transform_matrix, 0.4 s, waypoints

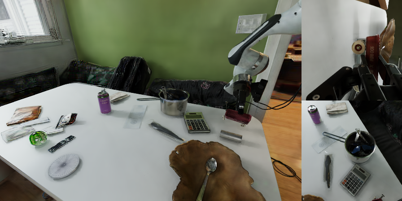R 441 -115 76, -40 79 -47, -15 45 88, 23. Camera 238 568 441, 71 -56 -43, -63 -78 -4
matrix: -0.903 -0.152 -0.402 0.441 -0.425 0.448 0.786 -0.115 0.060 0.881 -0.469 0.076; gripper: 0.023

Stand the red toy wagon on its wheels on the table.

matrix: -0.920 -0.092 -0.382 0.442 -0.383 0.428 0.819 -0.118 0.088 0.899 -0.429 0.055; gripper: 0.000
